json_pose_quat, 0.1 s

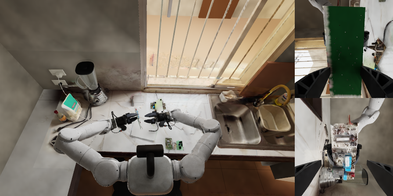R 398 13 168, -11 99 6, -1 -6 100, 85. L 411 84 172, 32 -95 -1, 2 2 -100, 62. Camera -120 23 1229, 55 -2 -83, -3 -100 1
{"right": {"position": [0.398, 0.013, 0.168], "rotation": [0.032, 0.044, -0.685, -0.727], "gripper": 0.085}, "left": {"position": [0.411, 0.084, 0.172], "rotation": [0.122, -0.106, 0.703, -0.693], "gripper": 0.062}}

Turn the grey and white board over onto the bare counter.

{"right": {"position": [0.397, 0.034, 0.170], "rotation": [0.029, 0.034, -0.686, -0.726]}, "left": {"rotation": [0.123, -0.106, 0.703, -0.693], "gripper": 0.031}}
